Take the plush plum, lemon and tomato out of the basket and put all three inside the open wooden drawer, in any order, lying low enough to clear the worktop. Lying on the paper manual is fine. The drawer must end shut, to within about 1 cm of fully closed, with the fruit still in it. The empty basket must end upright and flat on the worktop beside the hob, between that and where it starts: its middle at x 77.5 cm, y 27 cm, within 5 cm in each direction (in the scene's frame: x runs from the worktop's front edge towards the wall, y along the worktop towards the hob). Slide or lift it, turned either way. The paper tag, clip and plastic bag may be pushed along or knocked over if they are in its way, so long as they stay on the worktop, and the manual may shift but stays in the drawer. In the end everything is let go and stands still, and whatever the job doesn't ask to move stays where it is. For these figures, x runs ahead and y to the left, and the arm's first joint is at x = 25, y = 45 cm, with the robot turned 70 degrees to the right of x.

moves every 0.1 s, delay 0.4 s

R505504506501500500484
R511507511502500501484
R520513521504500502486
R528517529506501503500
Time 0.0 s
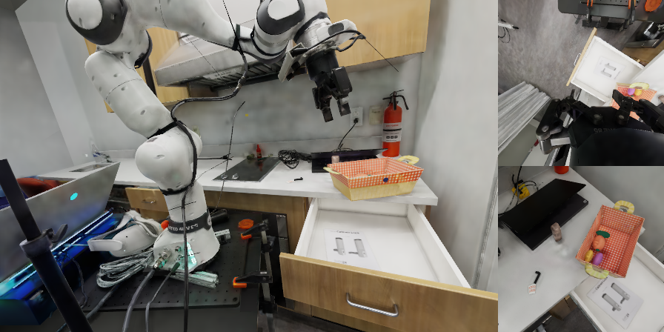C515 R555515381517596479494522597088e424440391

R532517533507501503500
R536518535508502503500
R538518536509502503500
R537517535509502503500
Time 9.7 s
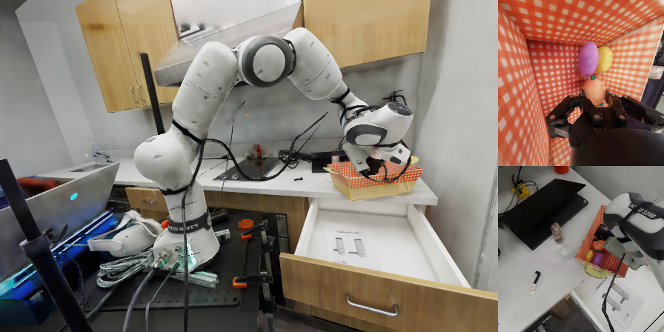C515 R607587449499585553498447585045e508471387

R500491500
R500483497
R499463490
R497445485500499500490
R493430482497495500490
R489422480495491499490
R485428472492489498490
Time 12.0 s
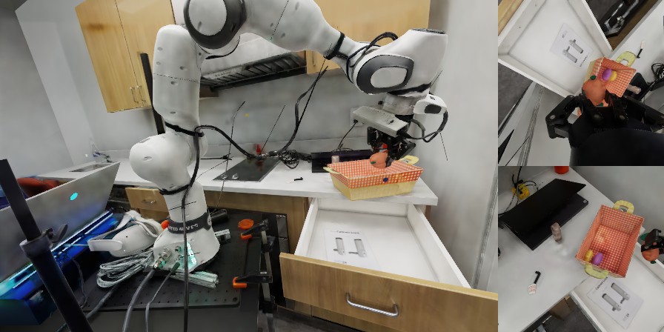C515 R598554405498593536466465588045e486451380

R499544474492488496490
R501547477493488496490
R503548479493488496490
R504550482493488496490
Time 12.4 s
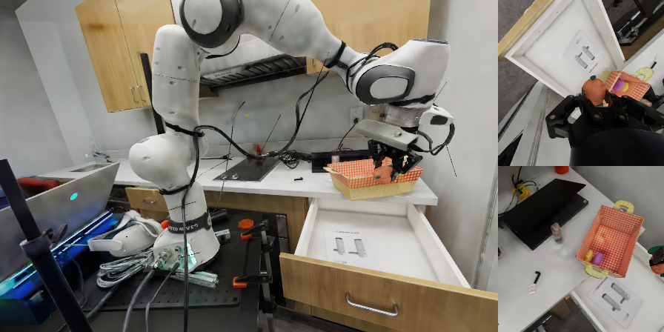C515 R595563395498595530458472586045e486451378

R505551483493488496490
R505550485493489497490
R506551486493489497490
R506551487493489497490
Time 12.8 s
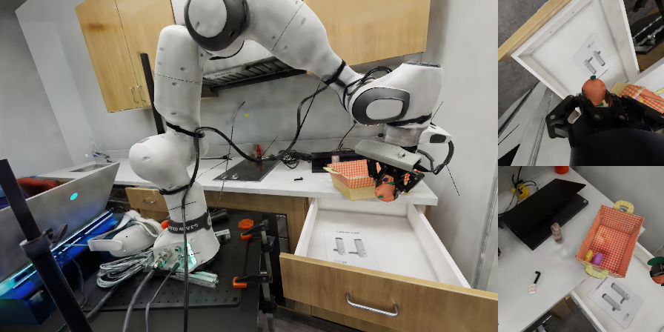C515 R593576389500597524450479584045e489453377

R507550487493488497490
R507551487493488497490
R507552487493488496490
R507551488493489496490
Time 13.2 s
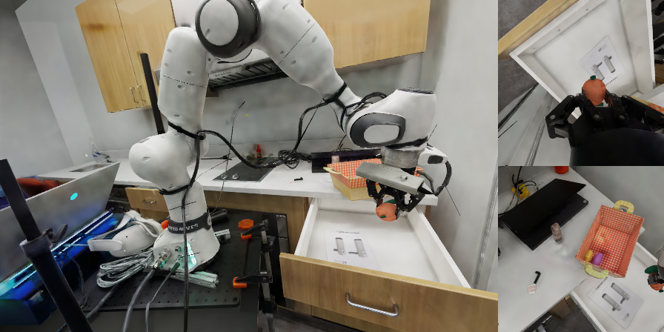C515 R592589386501598519443485581045e494458375

R507550489494490497490
R507545491495491498490
R507540492496492498490
R509528493496493499490
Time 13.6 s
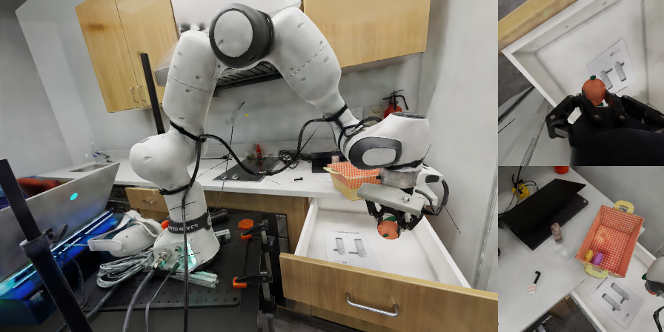C515 R592603383503599514437491577045e500463374

R510524494497494499490
R512521495497495499490
R512521496497495499490
R511521496497495500490
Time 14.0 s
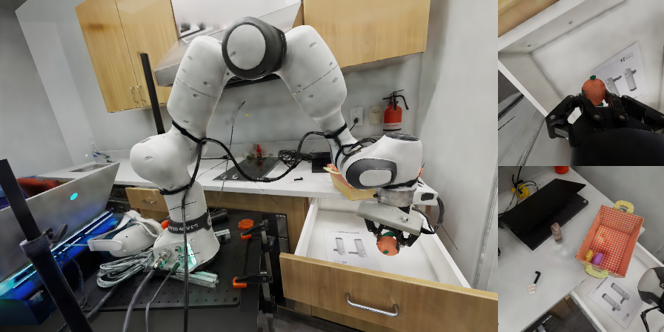C515 R591615382504599512433494574045e505469373

R511520496497495500490
R511518495497496500490
R511518495497496499490
R511518495497496499490
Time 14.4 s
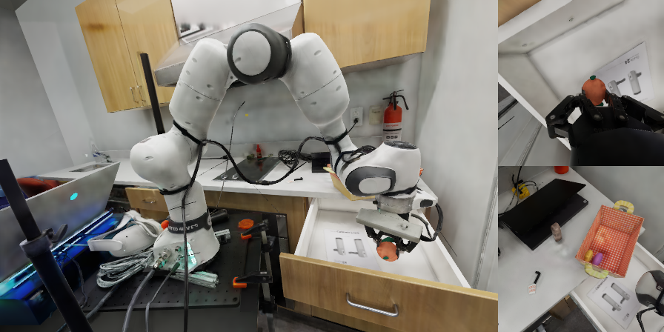C515 R591619381505599511432495574045e507472372

R510517496497496500490
R510515496498496500490
R510512496498496500490
R510510495497496499490
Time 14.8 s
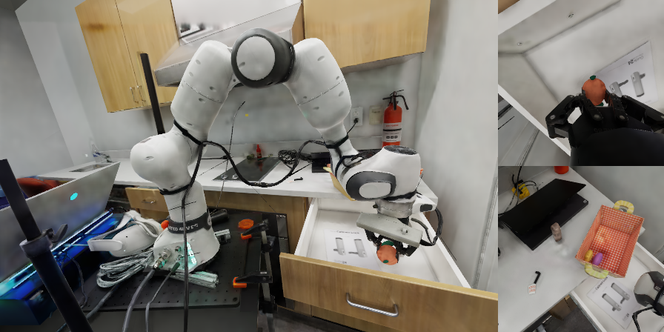C515 R591622381505599511432495573045e509474372

R510508495497496499490
R509508495497495500490
R509508496497495500490
R507508497498496500490
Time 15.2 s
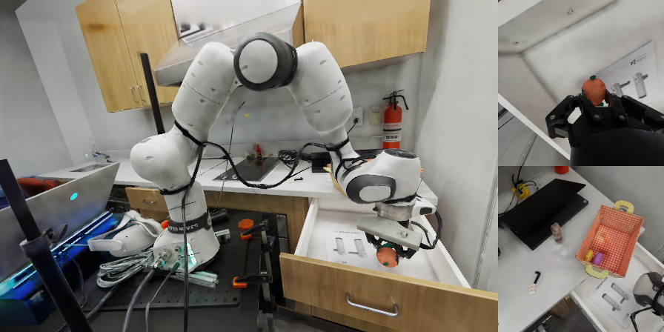C515 R591624381505599511432495573045e509475372

R505506498
R502504499
hold
hold
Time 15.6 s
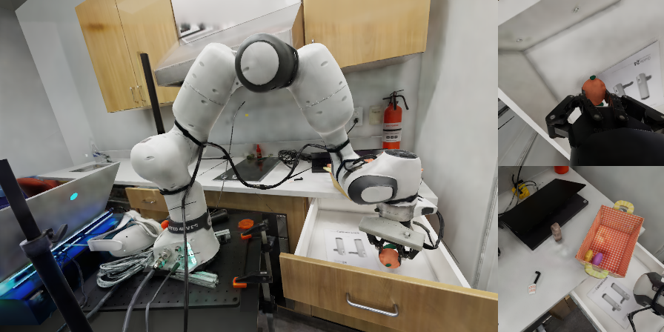C515 R593625381505599510431497572045e510476373

R499498500
R498498500
R498498500
R498498500
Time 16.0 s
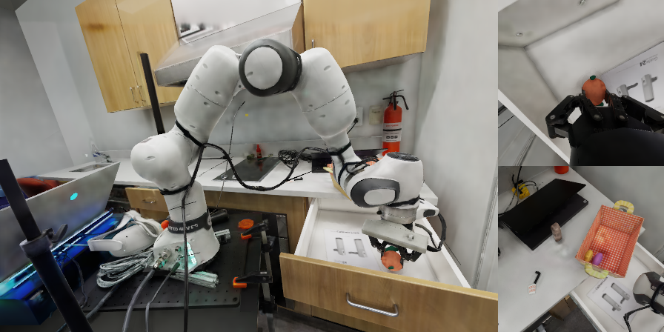C515 R594627380505599509429497571045e511478373

R498498500
R499498500
R499498500
R499498500
R499490500500500500526
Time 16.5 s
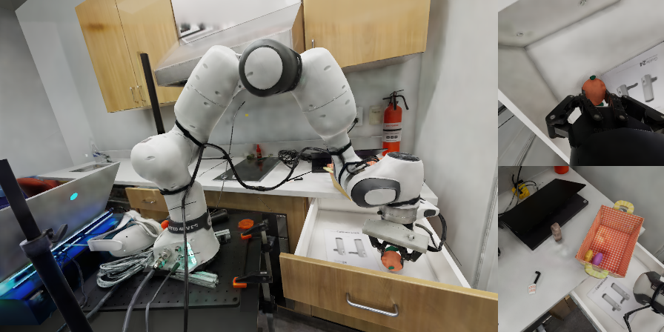C515 R594627380505599509429497571045e511478373

R499482500500500500526
R499461501500501500526
R497443502500501500519
R494429508501496502510
R489421514503492504500
R487420518504489506500
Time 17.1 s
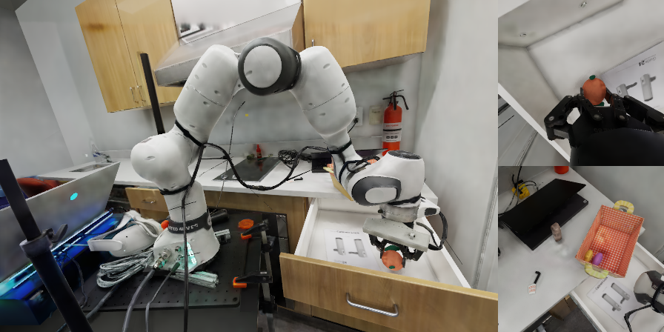C515 R595625380505600509429497570057e510476373

R486422519504487506500
R487424521504486506500
R490426523505486506500
R493429527506486506500
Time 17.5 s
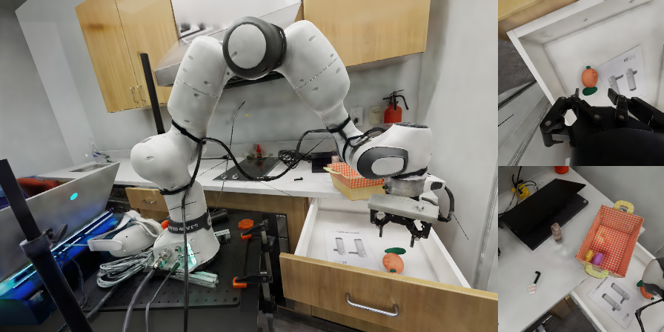C515 R596606381501600508425495567071e503467375

R495432530506485506500
R497439537506484507500
R499445543507483507500
R501459548507485506500
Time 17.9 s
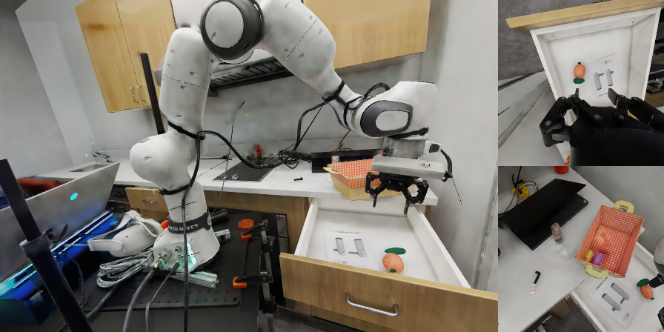C515 R592582386492599509417489555071e494457377

R504470550506487506500
R504480548506489505500
R506489549506489505500
R508496551506490505500
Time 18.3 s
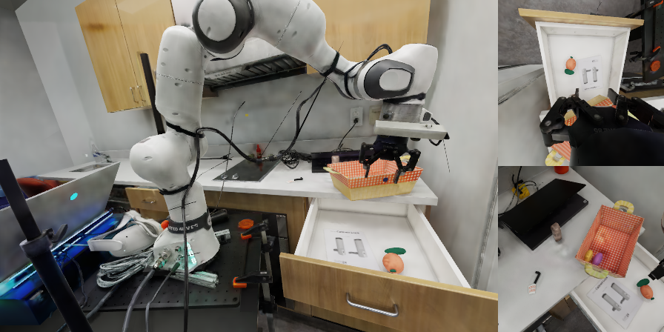C515 R590562395483598509410481540071e490453380

R510500549506490505500
R511504550506491504500
R511506551505491504500
R511507549504491504500
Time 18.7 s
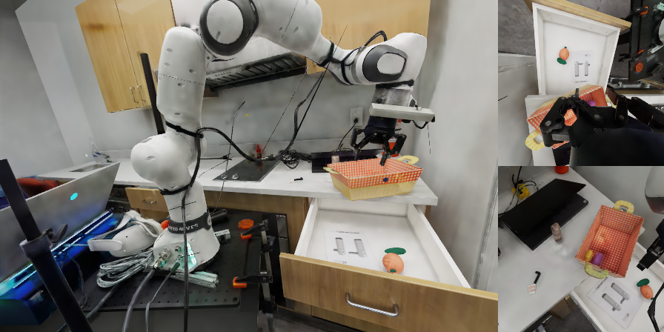C515 R588554409476597508407475528071e491454383

R511507548504491504500
R512507544504492503500
R512507539503493503500
R512506531503495502500
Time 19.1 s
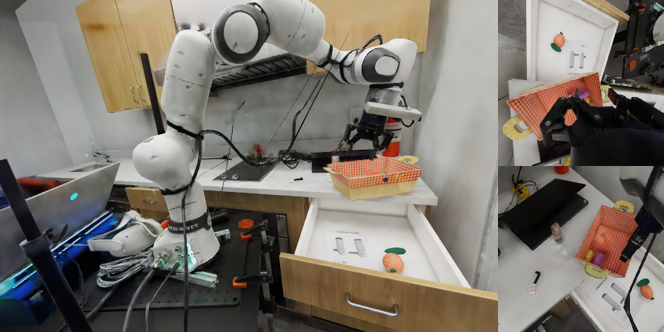C515 R588553423471595509406470518071e496458386

R512506526503496502500
R511506523503497502500
R511505520502497501500
R510506519502498501500
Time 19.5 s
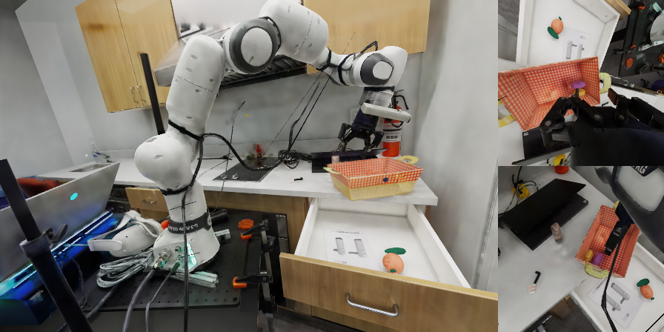C515 R588553435466594508406466509071e501462390

R509505517502498501500
R509505515
R509505515502499500500
R509505515502498500500
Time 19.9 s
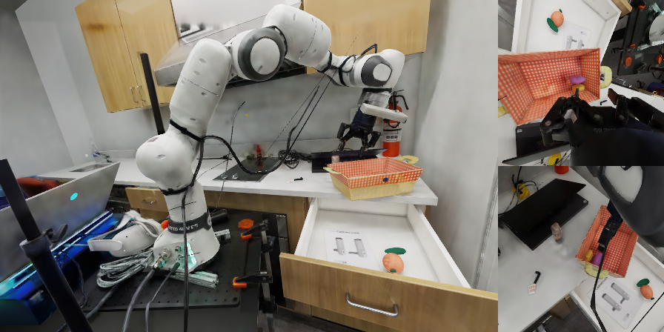C515 R588554440464593507407464505071e504466392

R508505515
R507505512
R507506509
R507505507
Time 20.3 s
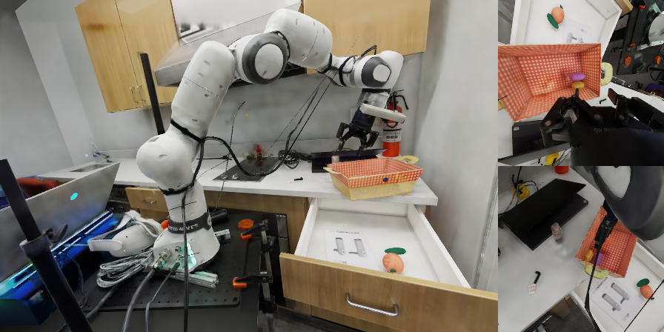C515 R589554443463593507407463503071e506468394

R507505506
R507505506
R507505506
R506505506
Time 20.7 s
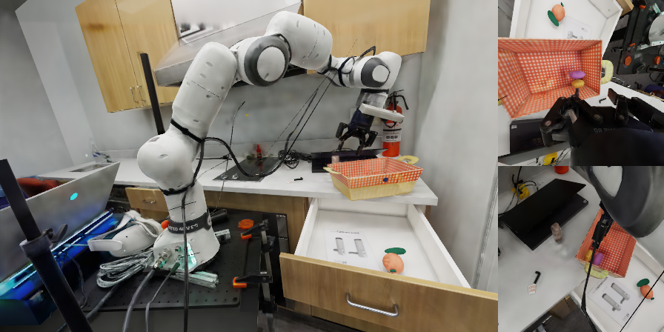C515 R589554445463593506407463502071e506469395

R505504504
R503502503
R502500501
hold
hold
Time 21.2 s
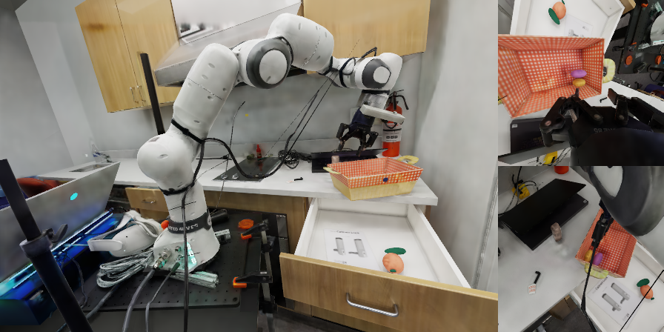C515 R590555446463593507407463501071e507470395

hold
hold
hold
hold
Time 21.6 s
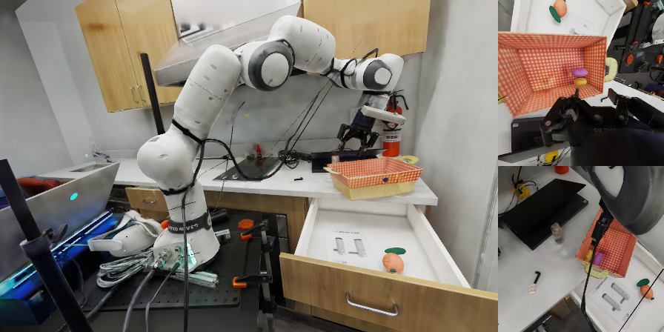C515 R591555446463593508407463501071e508471395

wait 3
R499507501
R499514502500500500500
R499528505501499500500
R501541509502498500500
R502543510
R502547511502497499500
R502547511503496499500
R502541510503496498500
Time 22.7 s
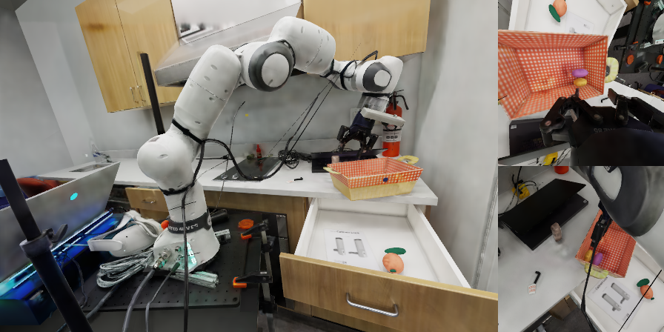C515 R590558447463592508407462501071e509472395

R500537508502497498500
R498532506502497498500
R497527505501497498500
R498521504501497498500
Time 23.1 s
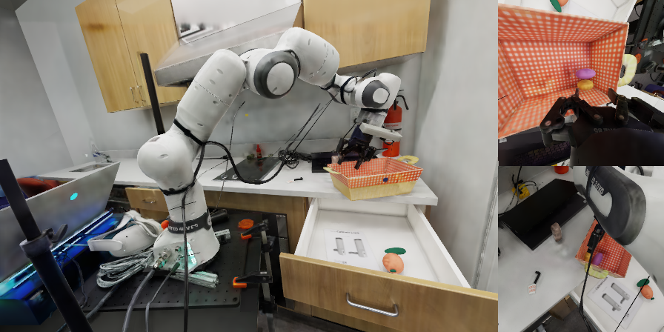C515 R590571449462592508408462499071e512476395

R498518503501498498500
R498516502
R498515502
R497515501
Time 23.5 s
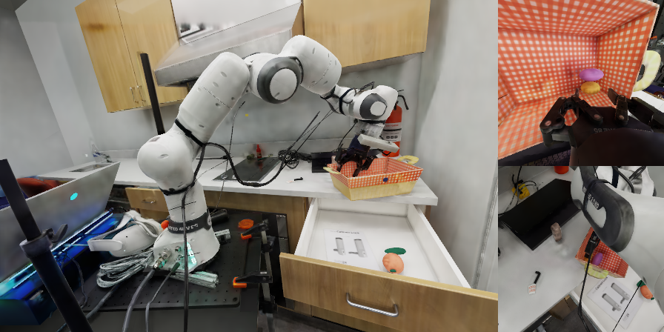C515 R589580451462592509408462498071e513479396

R498515500
R498514500
R498514499
R499512499
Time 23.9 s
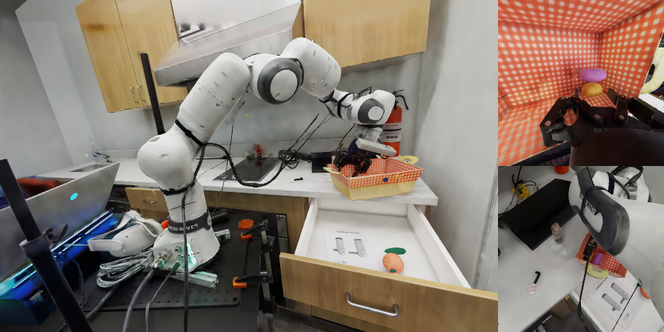C515 R588584452462592509408462498071e513479396

R500509498
R502507498
R502506498
R502506498
